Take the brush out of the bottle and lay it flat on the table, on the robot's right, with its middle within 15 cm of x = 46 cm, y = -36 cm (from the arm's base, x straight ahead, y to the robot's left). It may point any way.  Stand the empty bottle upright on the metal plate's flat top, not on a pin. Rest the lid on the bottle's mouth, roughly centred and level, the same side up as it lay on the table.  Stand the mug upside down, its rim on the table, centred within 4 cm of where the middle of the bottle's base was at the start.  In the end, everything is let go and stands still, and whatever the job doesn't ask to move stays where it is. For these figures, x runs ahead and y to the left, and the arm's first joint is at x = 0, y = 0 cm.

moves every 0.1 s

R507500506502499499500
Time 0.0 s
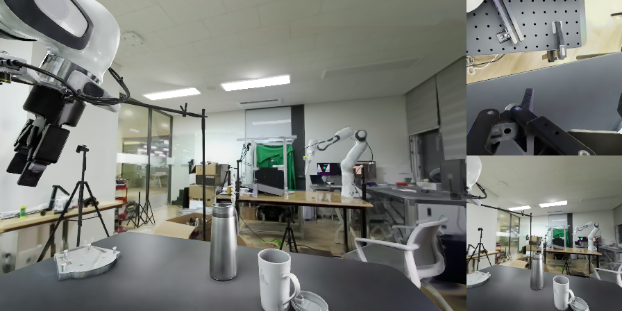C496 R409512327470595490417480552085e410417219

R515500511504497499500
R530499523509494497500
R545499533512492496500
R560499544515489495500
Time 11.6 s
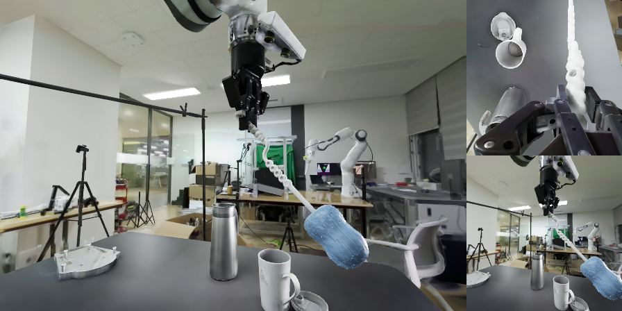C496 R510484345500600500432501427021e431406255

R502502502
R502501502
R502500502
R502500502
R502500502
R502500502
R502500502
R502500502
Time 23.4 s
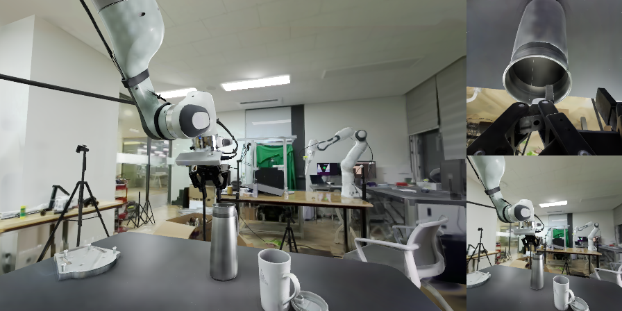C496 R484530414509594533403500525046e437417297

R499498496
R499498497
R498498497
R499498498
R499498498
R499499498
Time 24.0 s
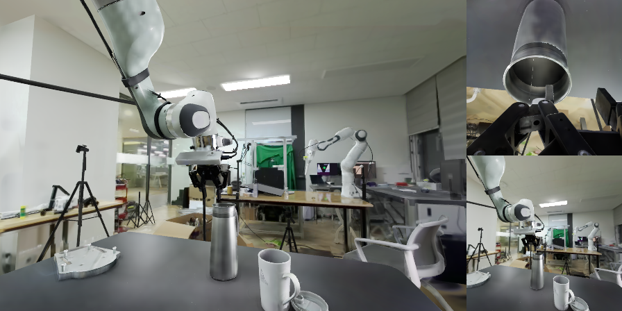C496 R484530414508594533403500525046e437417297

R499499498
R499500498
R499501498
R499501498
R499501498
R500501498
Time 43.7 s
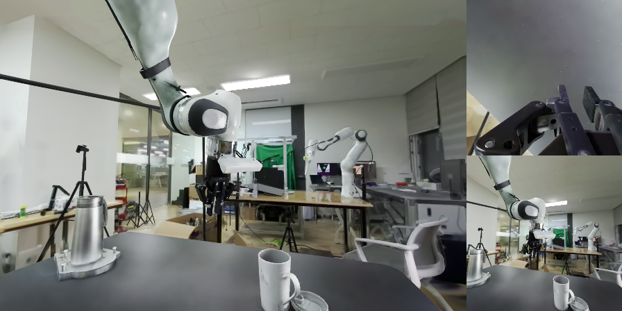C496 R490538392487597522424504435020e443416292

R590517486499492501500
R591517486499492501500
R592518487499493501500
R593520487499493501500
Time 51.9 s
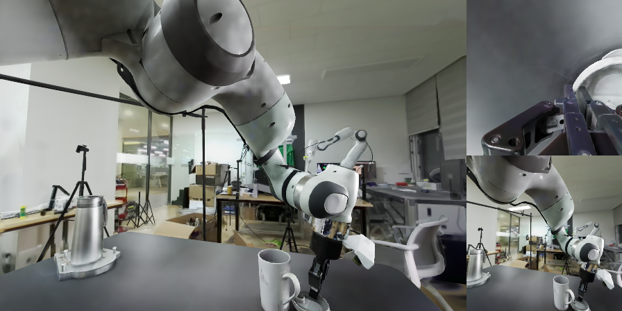C496 R557590380482597514437500422006e484469309

R499499499500500500494
R499499499500500500495
hold
hold
hold
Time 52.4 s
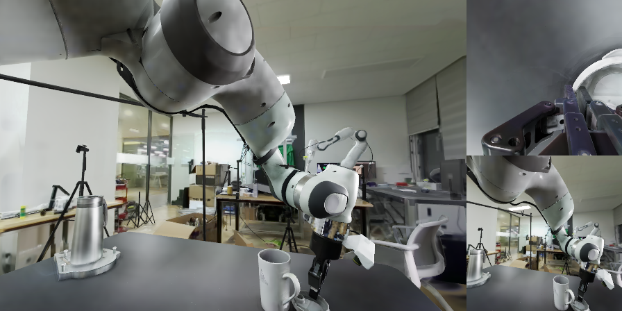C496 R556590380482597514437500422006e484468309

hold
R503493501
R506488502
R510478503
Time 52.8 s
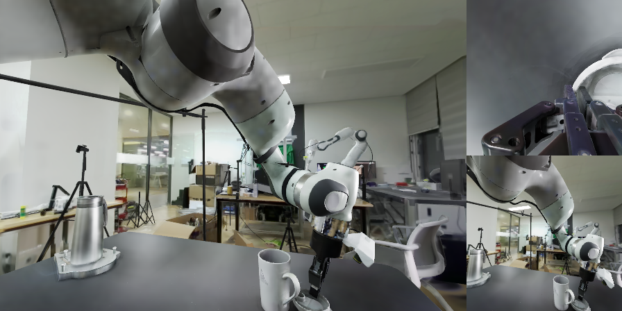C496 R557588380483597514437500422006e484467308

R513471503
R518460505
R521453506
R519446505
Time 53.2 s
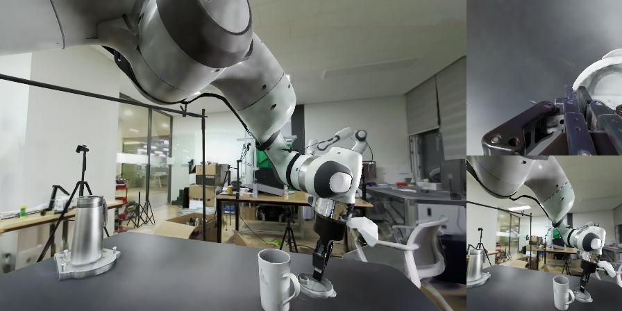C496 R560576381482597515438500422006e483463307

R515442504
R510444501
R506447499
R504456497
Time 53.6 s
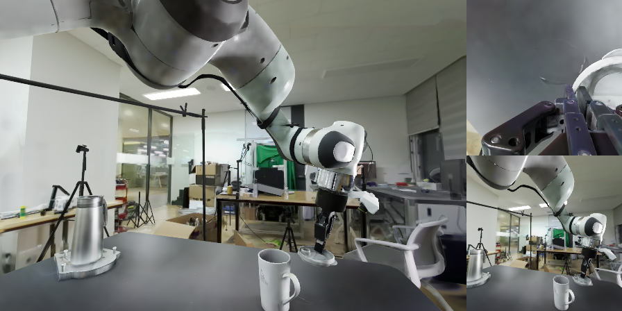C496 R562559383482597516438501422006e482457306

R504464496
R503475495
R504483494
R504492493497501500495
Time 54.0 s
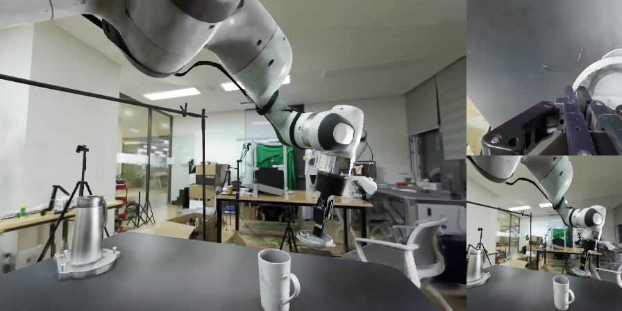C496 R562550383482597517438502422006e481453304

R504497493497501499495
R505501494497501499495
R505502494497501499495
R505502494497501499495
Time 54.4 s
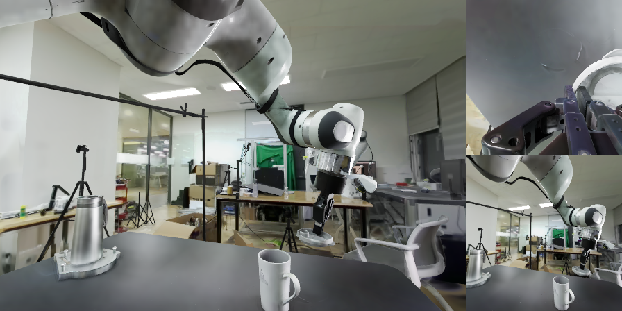C496 R562549383482597516437501422006e481453304

R505502494497501499495
R504501496
R503501498
hold
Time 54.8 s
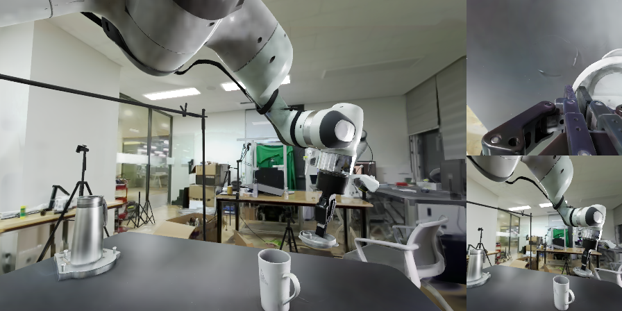C496 R563550381483597514437500423006e481453304

R501500502
R501500503
R501500503
R501500502
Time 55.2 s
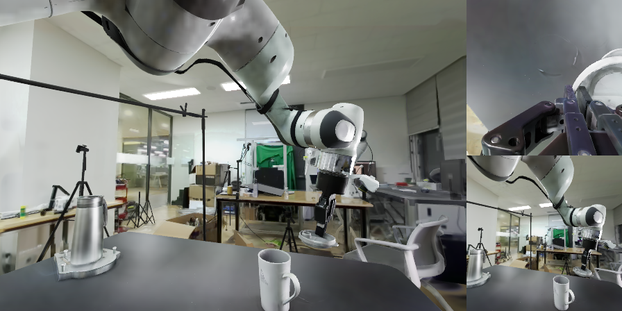C496 R562550381482597514437500423006e481453304

R502500502
R502501501
R502501501
R501502501
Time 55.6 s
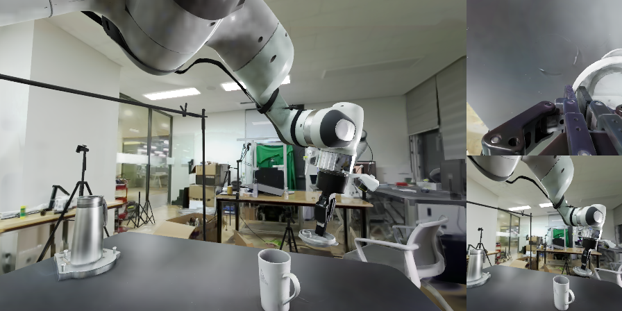C496 R563549382482597514437500423006e481453304

R501502501
R501502501
R501502501
hold
hold
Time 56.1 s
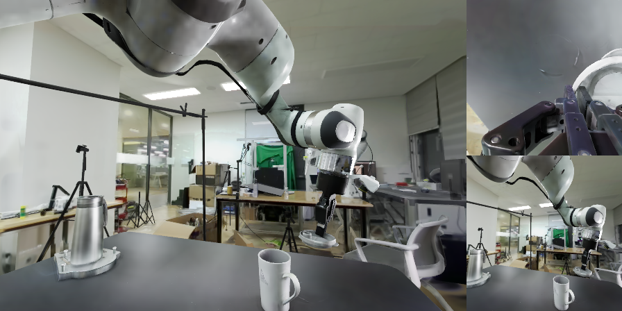C496 R563550382482597514437500423006e481453304

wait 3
R490498502
R481496504500501500495
R462491509500503500495
R444487511500505500495
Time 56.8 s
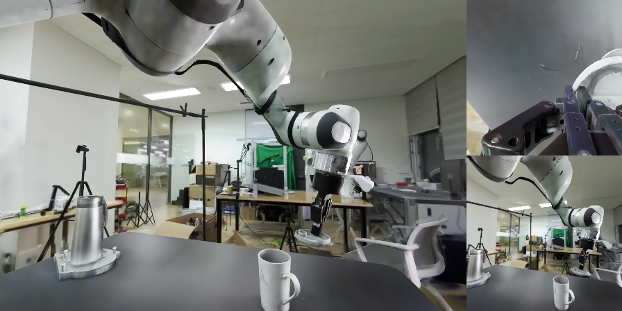C496 R559550385481597514436499423006e479451305

R425481514500506499495
R411476514500507499495
R402474511500508499495
R399474507501509499495
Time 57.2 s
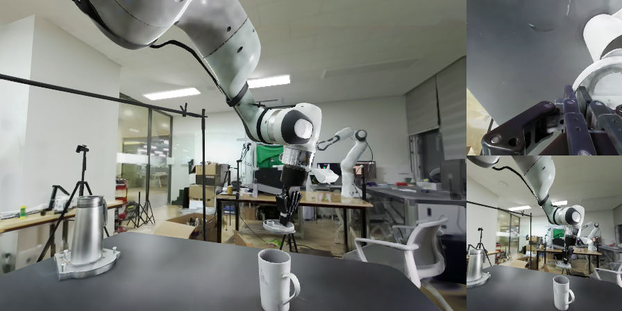C496 R537545394482597514432498427006e469440305

R399475504501510499495
R400476502502510499495
R402477501502510499495
R403477501502510499495
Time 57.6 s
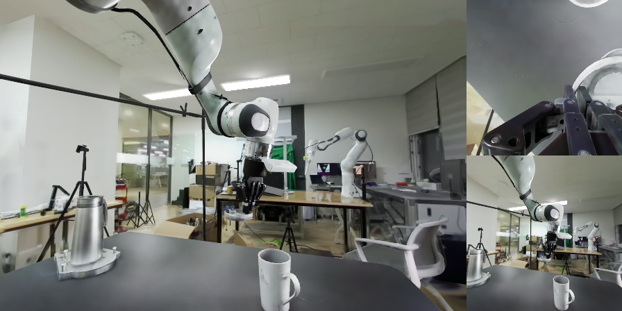C496 R509538401484597515427498432006e455427303

R405478502502511499495
R407478502502511499495
R409479503502511499495
R410479503502510498495
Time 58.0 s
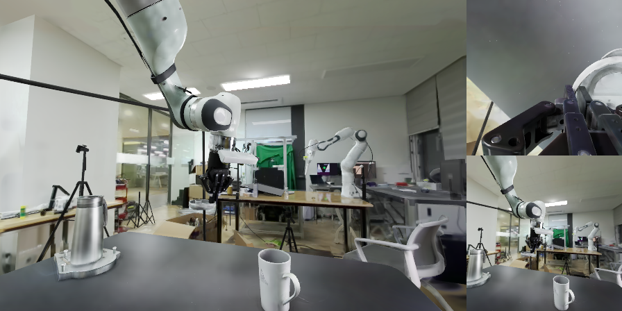C496 R481532408484597517421498439006e443420299

R412479503502510498495
R414480503502510498495
R416480504501510497495
R418481504501509497495
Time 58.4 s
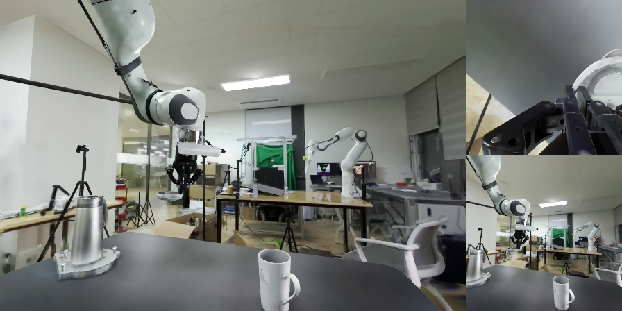C496 R457526413485597518417497445006e435416296

R419481506502509497495
R419482507502509498495
R420482508502510498495
R420482510502510498495
